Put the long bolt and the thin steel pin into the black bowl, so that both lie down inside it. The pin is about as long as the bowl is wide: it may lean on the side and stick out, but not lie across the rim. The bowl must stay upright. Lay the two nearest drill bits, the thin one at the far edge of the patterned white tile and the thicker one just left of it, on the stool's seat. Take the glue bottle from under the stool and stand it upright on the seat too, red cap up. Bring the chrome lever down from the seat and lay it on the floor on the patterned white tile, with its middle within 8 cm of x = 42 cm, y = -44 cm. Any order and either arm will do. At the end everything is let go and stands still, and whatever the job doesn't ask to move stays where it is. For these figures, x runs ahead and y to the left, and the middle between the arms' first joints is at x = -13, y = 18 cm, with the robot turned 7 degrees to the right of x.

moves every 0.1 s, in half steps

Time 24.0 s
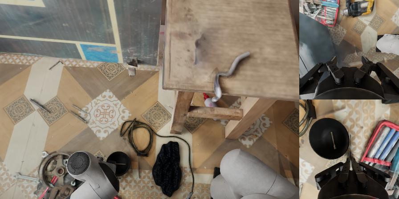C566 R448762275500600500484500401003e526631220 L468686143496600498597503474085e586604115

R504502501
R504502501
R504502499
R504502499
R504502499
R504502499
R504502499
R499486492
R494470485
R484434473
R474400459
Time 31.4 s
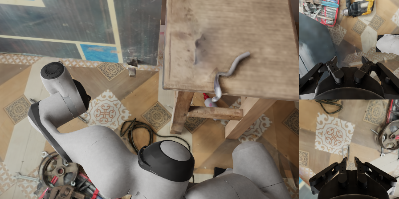C566 R419740338491600498449494414026e506643258 L468686143496600498597503474085e586604115

R492634523504506476500
R500620512503506482500
R504586511502506486500
R507558509502506490500
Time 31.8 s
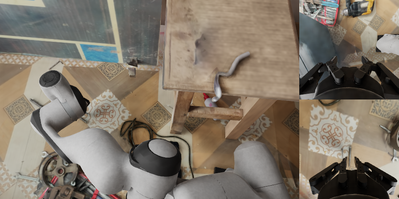C566 R418752339497600499449498414026e502652261 L468686143496600498597503474085e586604115

R504540511501508492500
R506534511501508494500
R506534511501508494500
R510536510499508492500
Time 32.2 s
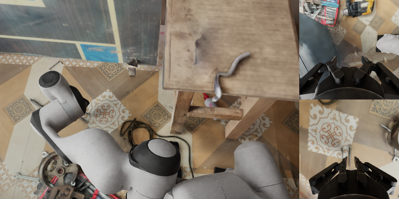C566 R417753340497600500448498415026e502654262 L468686143496600498597503474085e586604115

R509534510501506492500
R507528507501504494500
R505518505
R502506500
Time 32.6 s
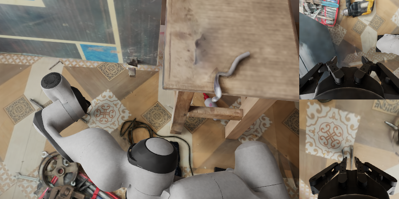C566 R418758341500600500446500416026e501656263 L468686143496600498597503474085e586604115

R500494498
R500490498
R502490498
R504492499
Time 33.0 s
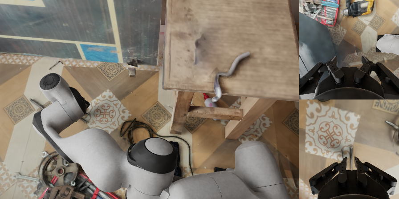C566 R418758341500600500446500416026e501657263 L468686143496600498597503474085e586604115

R506492499
R506492499
R504492499
R505494497
R505496497
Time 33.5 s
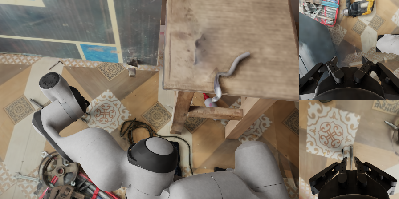C566 R418757341500600500446500416026e501657263 L468686143496600498597503474085e586604115

R505500497
R505502497
R505502497
R503502496
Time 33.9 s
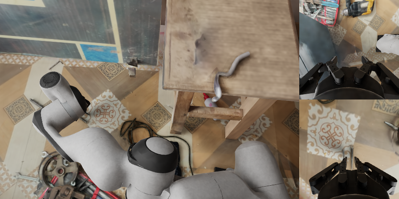C566 R418757341500600500446500416026e501656263 L468686143496600498597503474085e586604115

R501502496
R499500496
hold
hold
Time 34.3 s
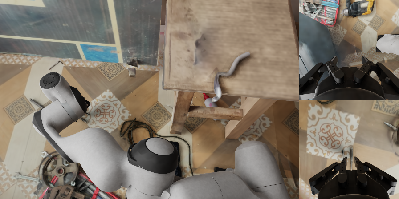C566 R418757340500600500446500416026e501656263 L468686143496600498597503474085e586604115

hold
hold
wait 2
R496508501500498500495
R490516498500498500495
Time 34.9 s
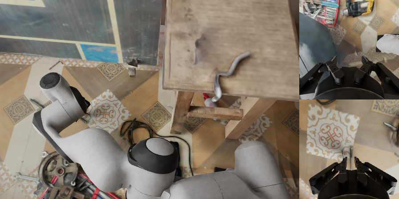C566 R418757340500600499446500416024e501656263 L468686143496600498597503474085e586604115

R490522498500498500495
R490528500
R491528505
R492528509
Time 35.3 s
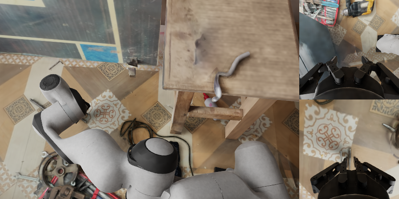C566 R418758338501600498446499416021e501656263 L468686143496600498597503474085e586604115

R492528513
R491528515
R491528517
R489528516
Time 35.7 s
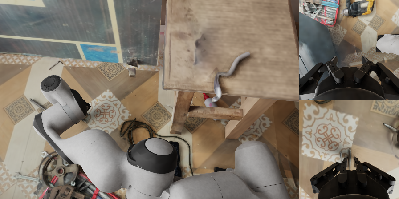C566 R419760338501600498446499416021e501657263 L468686143496600498597503474085e586604115

R489524514
R487522514
R487518514
R487518514
R487518514
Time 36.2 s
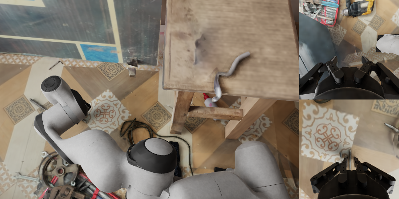C566 R419760338501600498446499416021e501657263 L468686143496600498597503474085e586604115

R487518514
R488516512
R486512510
R487508504
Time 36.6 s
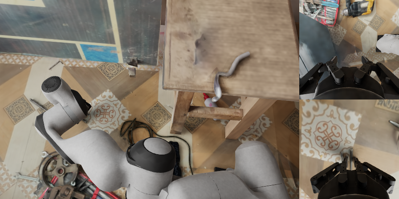C566 R418762340501600500447501415021e501659264 L468686143496600498597503474085e586604115

R489504502
R494504499
R496504499
R498504498
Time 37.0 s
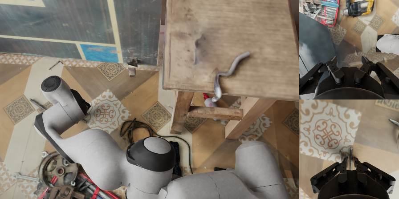C566 R418762340501600500447500415021e500660264 L468686143496600498597503474085e586604115

R498504500
R498504500500502500479
R498504500500502500479
R498504500500502500481
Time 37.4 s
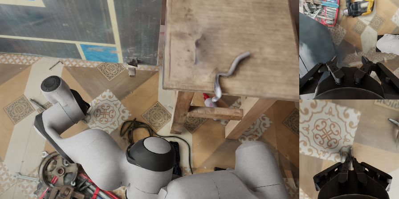C566 R417762340500600499447500415009e500660264 L468686143496600498597503474085e586604115

R502504500500502500491
R504504499500502500491
R506504499500502498491
R506504499
R506504499
R506504499
R506504499
R506504499
R506504499
R508484499
R508462499
R520420501
R530378503500504498491
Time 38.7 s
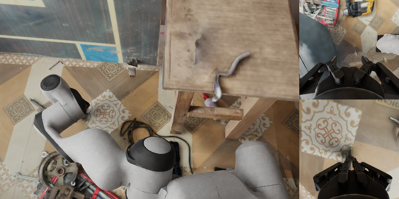C566 R417761341500600500447500415009e500660264 L468686143496600498597503474085e586604115

R554334503498508498491
R580302497494512499491
R607290494492514499491
R625292491490516496491
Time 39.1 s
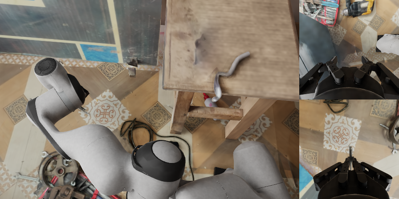C566 R422735347498600505442503418009e504647260 L468686143496600498597503474085e586604115

R638304487489518496491
R643316484489518496491
R645326484489522496491
R645330482489524496491e602368475
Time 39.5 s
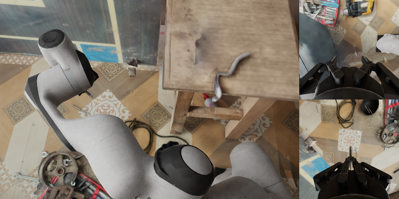C566 R435709351498600505436502423009e512632255 L468686143496600498597503474085e586604115

R643334480489524496491e607376480
R639336479487522496491
R638338477486520498491
R638340479486518498491
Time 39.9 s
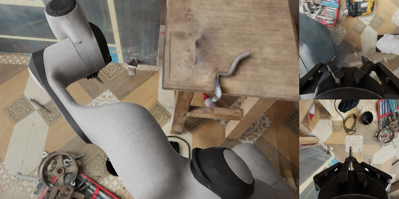C566 R453679353499600506427503431009e524618252 L468686143496600498597503474085e586604115

R635344480486512498491
R635346482487506496491
R633348484487498496491
R630346488487492496491
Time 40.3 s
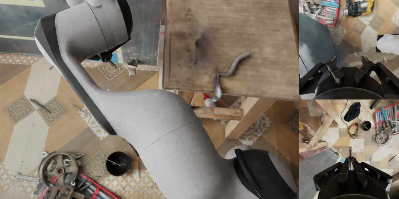C566 R468653353498600506425503434009e535609251 L468686143496600498597503474085e586604115

R634348490487482496491
R639352493487474496491
R653362498487462496491
R662372501487452496491
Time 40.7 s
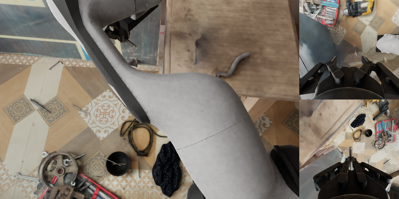C566 R485628352499600507435504424009e544604253 L468686143496600498597503474085e586604115

R678394504485442495491
R689414508485434495491
R687448508485440495491
R680474506485448493491
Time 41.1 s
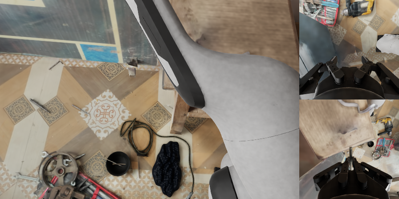C566 R509610353497600507461505408009e553600254 L468686143496600498597503474085e586604115

R648504503485464493491
R620524498483478491491
R582538498483490491491
R558544496483496491491
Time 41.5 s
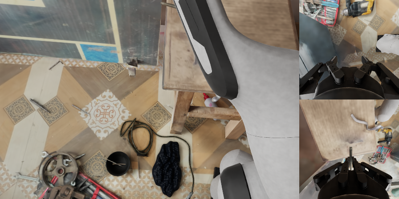C566 R522606354496600506473505404009e556599253 L468686143496600498597503474085e586604115

R543544495485498491491
R539542495486500489491
R541542497486500489491
R543540497486502489491
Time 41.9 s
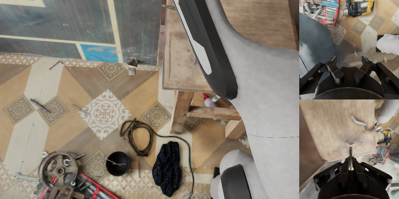C566 R523607353498600504474504404009e556599253 L468686143496600498597503474085e586604115

R536536500487500494491
R524524502492500497491
R510512502
hold
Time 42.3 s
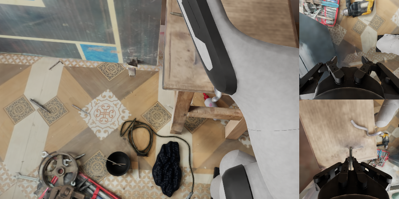C566 R528612353501600500473500404009e557599253 L468686143496600498597503474085e586604115

R494496501
R495494503
R497494506
R499494506
R499494506
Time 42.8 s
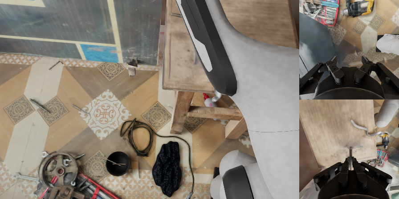C566 R527612353501600500474500403009e557599253 L468686143496600498597503474085e586604115

R499494506
R499496504
R497496504
R498498502
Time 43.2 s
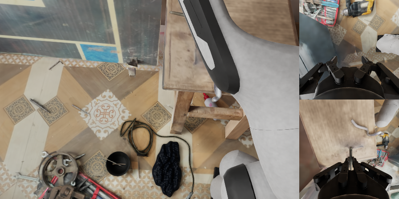C566 R527611353500600500474500403009e557598253 L468686143496600498597503474085e586604115

hold
hold
hold
hold
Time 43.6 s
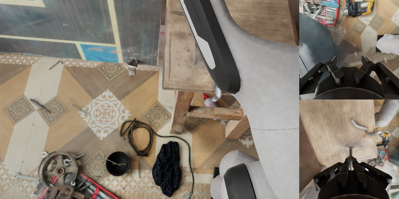C566 R527611353500600500474500404009e557598253 L468686143496600498597503474085e586604115

R513518506498492500491
R529532511498482500491
R542560517498472500491
R552584519500468500491
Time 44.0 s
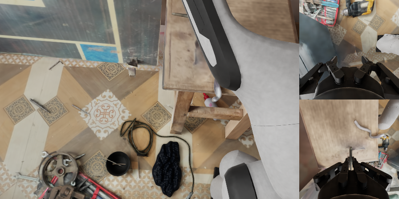C566 R529613355500600499479499402009e558598254 L468686143496600498597503474085e586604115

R544592514502476500491
R534588502502484498491
R524572492505490497491
R517554485507494497491
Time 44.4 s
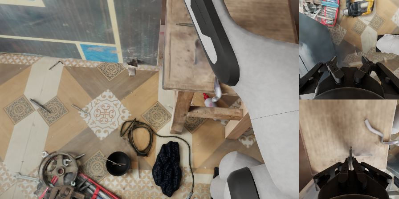C566 R533625359499600497489496401009e558598252 L468686143496600498597503474085e586604115

R513538482507496497491
R513530482508498499491
R513520486508498499491
R510512488506498501491
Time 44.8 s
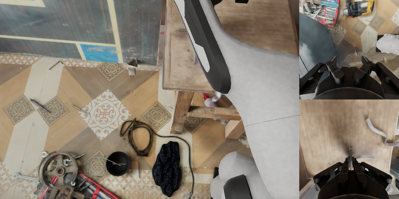C566 R534630358501600497490497401009e557599249 L468686143496600498597503474085e586604115

R510508488506498501491
R508504489506498503491
R508504489506498503491
R508504489506498503491
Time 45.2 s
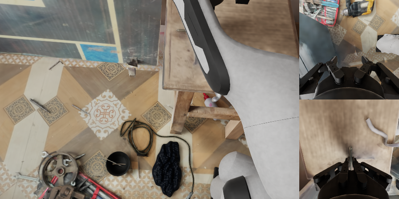C566 R534630358501600498490498401009e556599248 L468686143496600498597503474085e586604115

R506504489
R500504490
R497502491
R497502495
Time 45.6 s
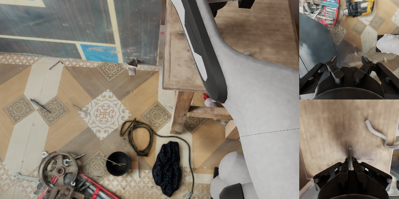C566 R535631356500600500491500400009e555600245 L468686143496600498597503474085e586604115

hold
R497500504
R499500506
R499498506
R499498506
R499498506
R499498506
R499498506
R499498506
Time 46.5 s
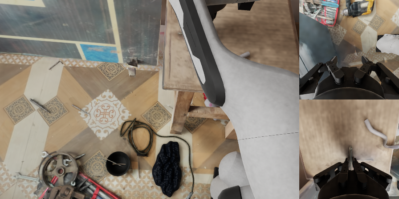C566 R535631356500600500490500400009e554601244 L468686143496600498597503474085e586604115

R499498506
R497496504
R497496504
R498496502
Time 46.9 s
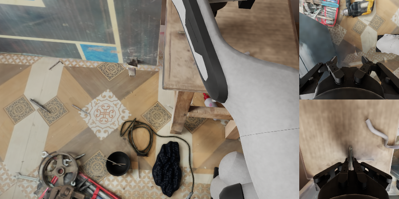C566 R535631356499600500491500400009e555600245 L468686143496600498597503474085e586604115

hold
hold
R499502496
R501502496
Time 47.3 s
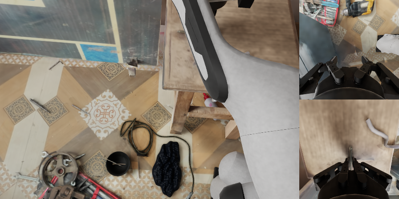C566 R535631357499600500491500400009e555600245 L468686143496600498597503474085e586604115

R501502496
R503502496
R503500496
R503500496500502498517
R503500496500502498517
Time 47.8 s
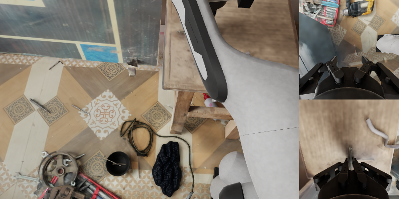C566 R535631357499600500491500400014e555600245 L468686143496600498597503474085e586604115

R499480496500502498517
R495460495500502498507
R466432488500504498500
R436414483500508498500
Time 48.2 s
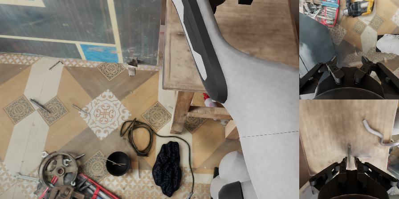C566 R532626355500600501489501401026e554600246 L468686143496600498597503474085e586604115

R384432476498514500500
R347454472498520502500
R325502470498524502500
R318536471497528504500
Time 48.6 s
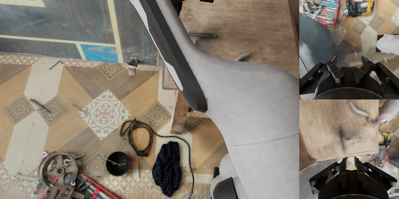C566 R510620350502600501479501402026e552600250 L468686143496600498597503474085e586604115

R329574477497530504500
R338598487499532504500
R352620497499532504500
R362638503499532504500
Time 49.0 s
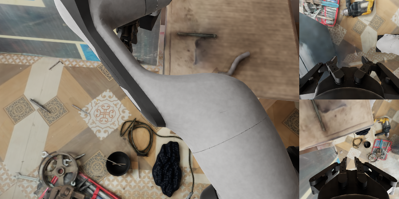C566 R485634346502600500464500407026e547603252 L468686143496600498597503474085e586604115

R373652507499530504500
R379660508502528502500
R387664511504524501500e416550492
R390668514506522499500
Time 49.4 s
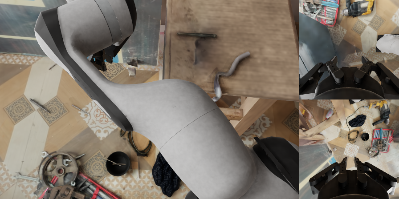C566 R465656344498600496452496412026e539606254 L468686143496600498597503474085e586604115

R393674518509518495500
R395678523509514493500
R397682523509510493500
R398682525509508495500
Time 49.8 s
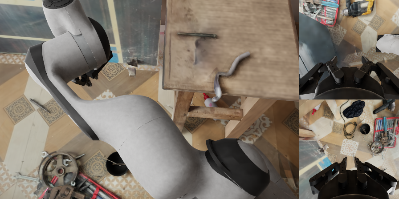C566 R449682345499600495447496415026e526616255 L468686143496600498597503474085e586604115

R398678525511504496500
R396674525511500498500
R399674523511496498500
R399676523509494497500
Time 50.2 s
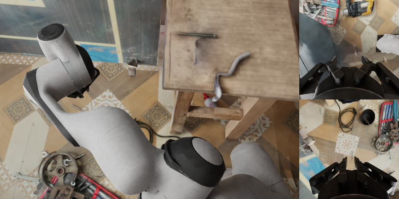C566 R435709345499600496447496415026e514629258 L468686143496600498597503474085e586604115

R405680522509494497500
R411684523508492499500
R425674522508492499500
R438664520508492499500
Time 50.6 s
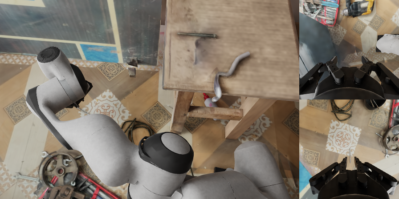C566 R424735346500600496449497414026e505645264 L468686143496600498597503474085e586604115

R454634519508494499500
R465608516508494501500
R473578514508496501500
R478558510508498503500
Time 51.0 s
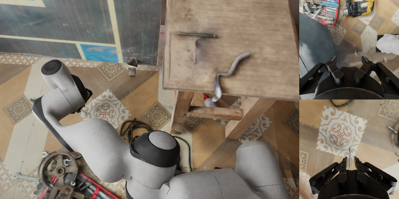C566 R421752347502600497451498413026e502656268 L468686143496600498597503474085e586604115

R482534509508498503500
R485518508508498503500
R486508508506498503500
R486506508506498503500
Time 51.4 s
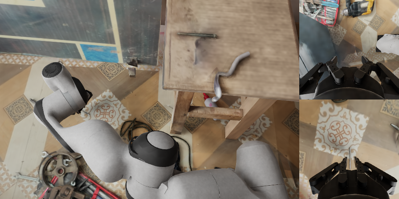C566 R420755348501600497451498413026e501658268 L468686143496600498597503474085e586604115

R489506506506498503500
R491508507
R491508505
R495508503
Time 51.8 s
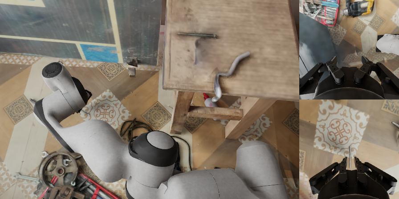C566 R419755348500600499451499413026e501658268 L468686143496600498597503474085e586604115

R498506502
hold
hold
hold
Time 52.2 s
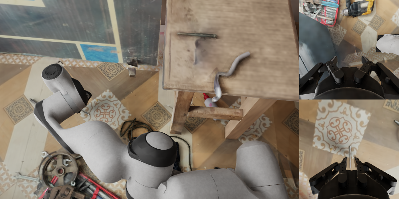C566 R419756349500600500452500412026e501659268 L468686143496600498597503474085e586604115

R502496500
R502496500
R502496500
hold
hold
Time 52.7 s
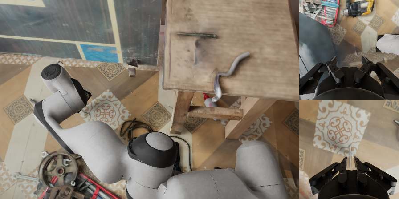C566 R419756349500600500452500412026e501659268 L468686143496600498597503474085e586604115

hold
R504500499
R504500499
R504500499
R504502499
R504502499
R502500498
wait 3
R500510500
R499520504500502500500
R499528504
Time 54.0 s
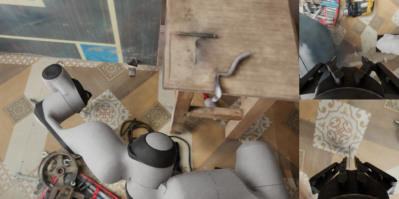C566 R419756349500600500452500412026e501660268 L468686143496600498597503474085e586604115

R499532504
R497530506
R493526505
R489522506
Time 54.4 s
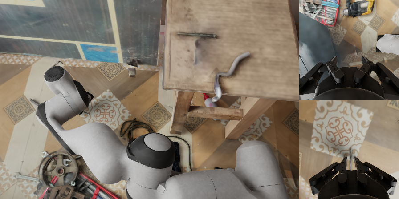C566 R420760348501600499451500413026e500662268 L468686143496600498597503474085e586604115

R487518506
R485516506
R485514508
R485512508
